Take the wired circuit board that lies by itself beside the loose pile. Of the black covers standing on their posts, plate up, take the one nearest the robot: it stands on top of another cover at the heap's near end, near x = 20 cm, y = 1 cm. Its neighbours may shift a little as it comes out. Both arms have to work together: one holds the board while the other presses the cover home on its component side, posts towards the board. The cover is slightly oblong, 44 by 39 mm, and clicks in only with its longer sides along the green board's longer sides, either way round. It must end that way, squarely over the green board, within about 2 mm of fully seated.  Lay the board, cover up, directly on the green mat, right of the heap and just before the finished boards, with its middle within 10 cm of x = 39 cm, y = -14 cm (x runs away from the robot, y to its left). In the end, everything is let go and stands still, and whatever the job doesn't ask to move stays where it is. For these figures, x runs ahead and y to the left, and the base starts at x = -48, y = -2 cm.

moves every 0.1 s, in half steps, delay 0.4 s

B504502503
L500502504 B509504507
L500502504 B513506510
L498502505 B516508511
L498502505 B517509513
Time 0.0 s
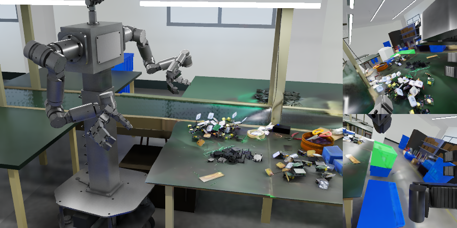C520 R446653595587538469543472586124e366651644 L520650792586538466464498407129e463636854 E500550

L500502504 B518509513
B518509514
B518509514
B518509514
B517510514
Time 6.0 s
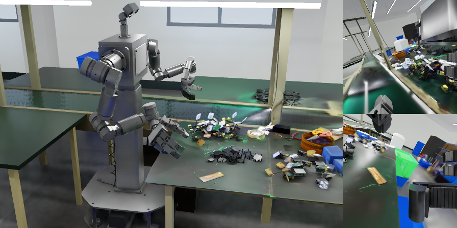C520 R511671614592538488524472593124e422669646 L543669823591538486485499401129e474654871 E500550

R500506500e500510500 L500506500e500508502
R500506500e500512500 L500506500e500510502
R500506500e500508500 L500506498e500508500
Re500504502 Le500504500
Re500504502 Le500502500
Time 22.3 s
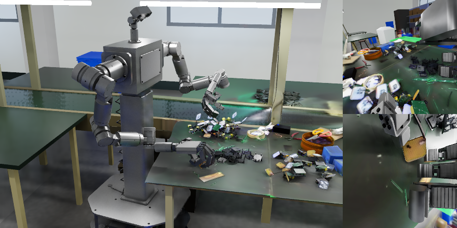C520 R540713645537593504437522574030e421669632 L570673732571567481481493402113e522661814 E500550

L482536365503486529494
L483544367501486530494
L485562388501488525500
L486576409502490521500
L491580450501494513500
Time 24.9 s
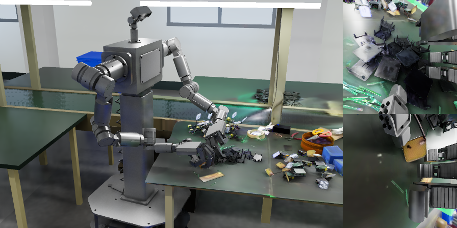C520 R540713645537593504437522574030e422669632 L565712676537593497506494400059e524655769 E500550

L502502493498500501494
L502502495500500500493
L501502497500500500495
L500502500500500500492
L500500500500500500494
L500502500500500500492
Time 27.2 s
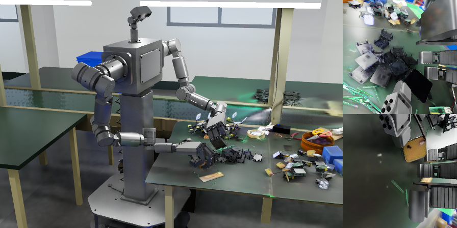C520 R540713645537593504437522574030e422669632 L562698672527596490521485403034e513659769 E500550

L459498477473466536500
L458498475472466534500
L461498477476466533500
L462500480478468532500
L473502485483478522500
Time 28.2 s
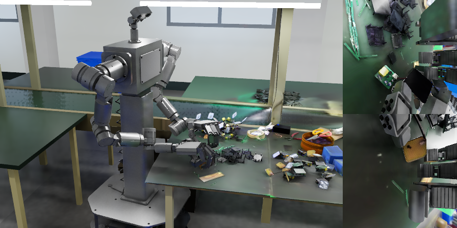C520 R540713645537593504437522574030e422669632 L544696661491589455578479442034e475655755 E500550

hold
hold
hold
hold
L501504508509498495500
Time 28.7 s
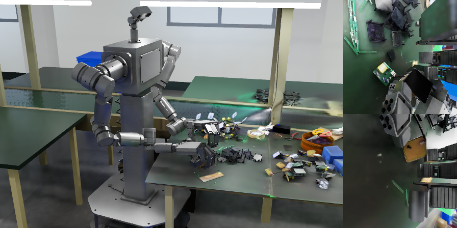C520 R540713645537593504437522574030e422669632 L544695661490588453580479443034e473654755 E500550

L504508516515496490500
L503518525527494485500
L501530530537492479500
L496540523528494485500e477504519
L492544514515496494500e496512519
L494538507506498498500
L496528500
L497514499
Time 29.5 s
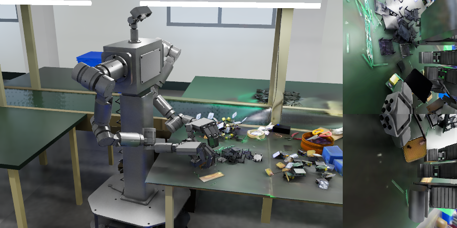C520 R540713644537593504437522574030e422669632 L545701666505597475580481443034e468653756 E500550

hold
hold
hold
L502504499499498498500
L504508500499494498500
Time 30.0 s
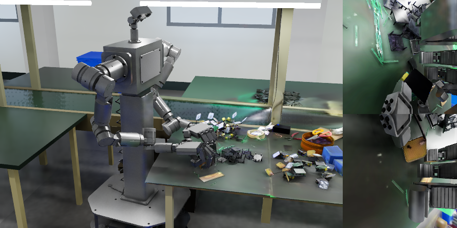C520 R540713644537593504437522574030e422669632 L543708667505597478580482443034e468654758 E500550

L502510499
L499510498
L499510496
L499510496e509510512
L499510496e508512514
L499508496
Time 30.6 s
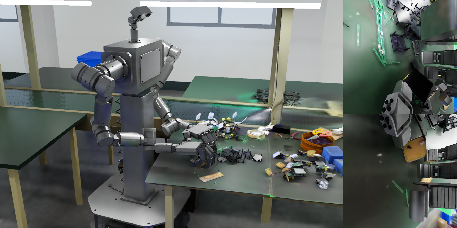C520 R540713644537593504437522574030e422669632 L544710667507597478581481445034e469654757 E500550

L499506498
L499506498
L499504498
hold
hold
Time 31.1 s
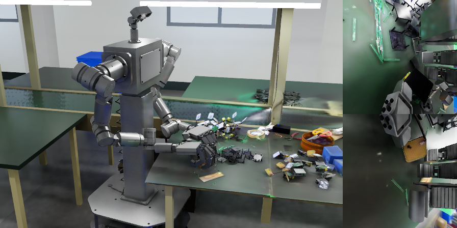C520 R540713644537593503437523574030e422669632 L543711666507597477582481445034e471655758 E500550

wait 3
L499504498
L499504498
L499504498
hold
hold
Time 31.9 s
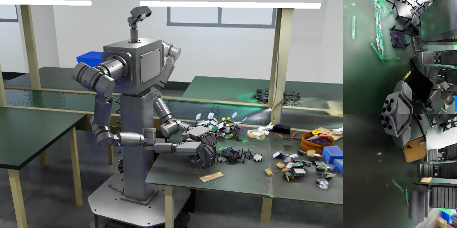C520 R540713644537593503437523574030e422669632 L543712666507597477582481445033e471655758 E500550

hold
hold
hold
hold
L498502501
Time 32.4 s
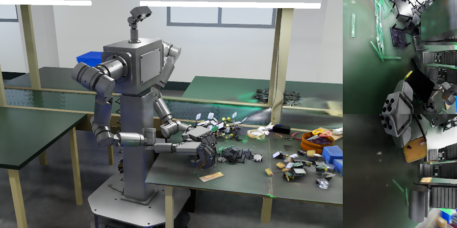C520 R540713644537593503437523575030e422669632 L543712666507597477582481445033e471655757 E500550

L497502499
L499502498
hold
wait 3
L501500502
L501496504
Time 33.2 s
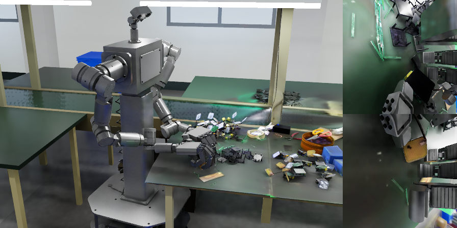C520 R540713644537593503437523575030e422669632 L543712665507597477582481445033e472655757 E500550

L499496503
L501496502
hold
hold
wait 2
L500502500502500499508
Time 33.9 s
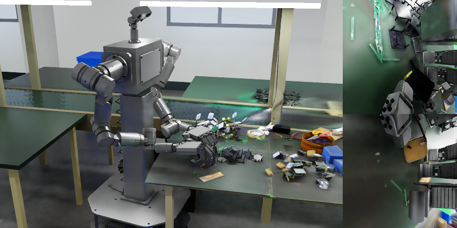C520 R540713644538593503437523575030e422669632 L544711666508597477582481445033e471655758 E500550

L499506496502500499508
L499504498500500500512
L500502500501500502510
hold
hold
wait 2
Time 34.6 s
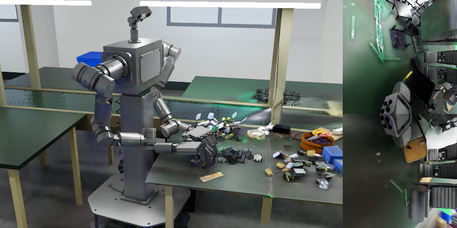C520 R540713644537593503437523574030e422669632 L543712666508597478582481445046e471655757 E500550

L500500500500500500509
L500500500500500500509
L500502500500500500505
hold
hold
hold
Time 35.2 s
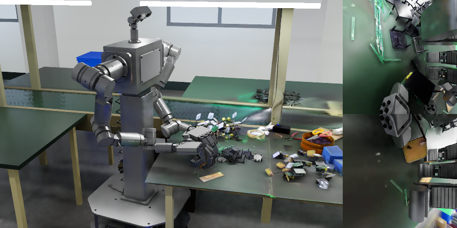C520 R540713644537593503437523574030e422669632 L544712666508597479582481445053e471655758 E500550

L501482504
L505464507
L504444522500500500520
L504430537500500500520
R499482498 L499434554501500497535e460516563
R500464500 L497444563502500499527e466520573
R517466489502498499500 L496464551502500499524
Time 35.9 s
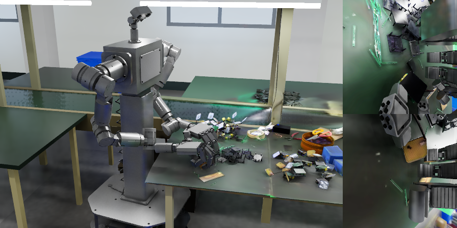C520 R540713644537593503437523574030e422669632 L545704668507597477582481446065e467656761 E500550

R535472474503496501500 L499478537501500497514
R567486451501496504500 L496492519500500500506
R592496434501494504500 L500500504
R601498424502494506500
R606498425502494506500
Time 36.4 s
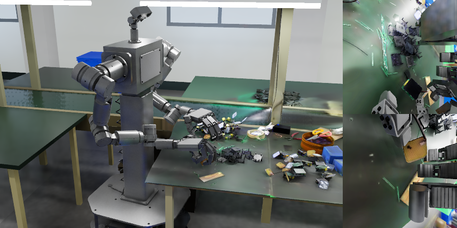C520 R543707642536593504436521574030e423669630 L545691681508597478582481446110e459658772 E500550

R606498425503494503500
R605496423501494504500
R590496433500496504500
R573496446501496502500
R542512469
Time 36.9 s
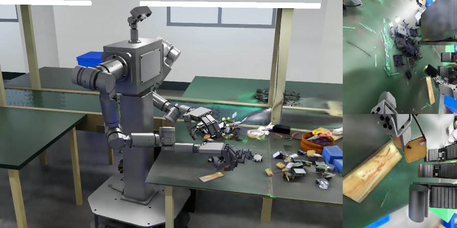C520 R570706623532594509431517571030e442666621 L544691681508597478582481446110e459658774 E500550

R514534486
R505532496
R503518497
R501512497
R503500501
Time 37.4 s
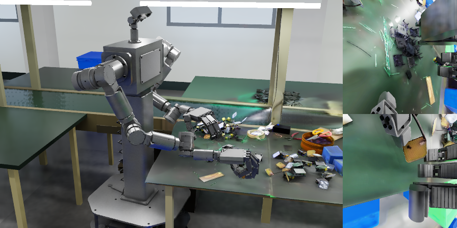C520 R585710611530595511429514569030e462657610 L544691681508597478582481446110e459658774 E500550

hold
hold
hold
hold
R500500500501500502516
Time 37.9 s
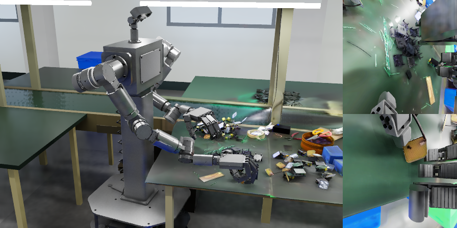C520 R585713611530595510429515569030e468652611 L544691681508597478582481446110e459658774 E500550

R500500500501500502516
R500502500500500500505
hold
hold
hold
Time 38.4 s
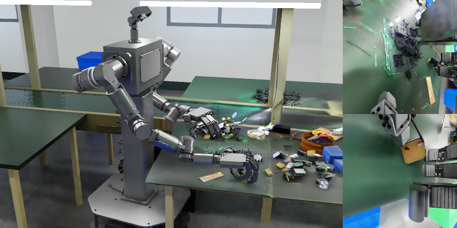C520 R586712612530595510429515568040e468653611 L544691681508597478582481446110e459658774 E500550

R500498500500500500513
R500496500500500500513
R500484500500500500509
R500472500
R495458498502500499512
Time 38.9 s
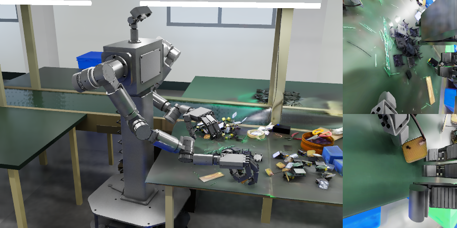C520 R585713611530595510429515568046e466654611 L544691681508597478582481446110e459658774 E500550

R490448495502500499511
R477448492503500501522
R468448489503500501518
R472464489504500499516
R479476495504500499510
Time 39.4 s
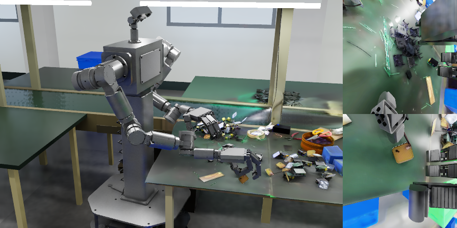C520 R585703611530595509429516568063e458659611 L544691681508597478582481446110e459658774 E500550

R488490496500500500505
R499498503
R500500500
hold
hold
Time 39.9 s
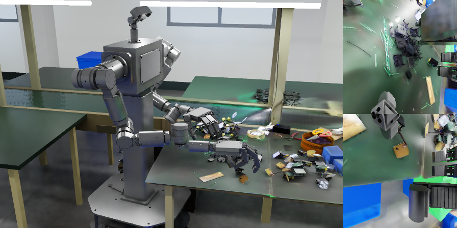C520 R579695608530595510429515569087e449664616 L544691681508597478582481446110e459658774 E500550

hold
hold
hold
hold
hold
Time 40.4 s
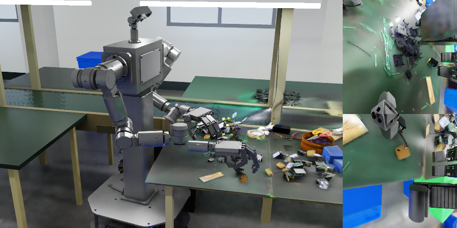C520 R579696609529595510429514569087e448665617 L544691681508597478582481446110e459658774 E500550

hold
hold
hold
hold
hold
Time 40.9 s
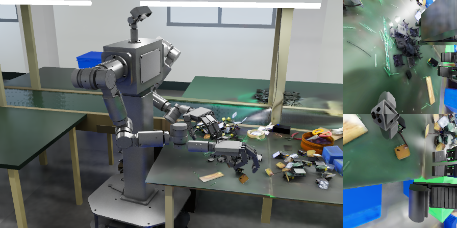C520 R579696608529595510429514569087e448665617 L544691681508597478582481446110e459658774 E500550

hold
hold
hold
hold
hold
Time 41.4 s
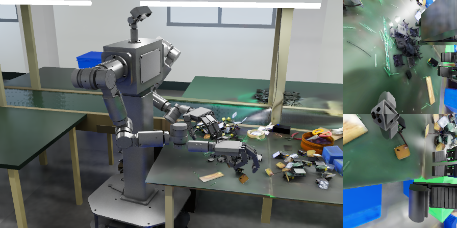C520 R579696608529595510429514569087e448665617 L544691681508597478582481446110e459658774 E500550

done
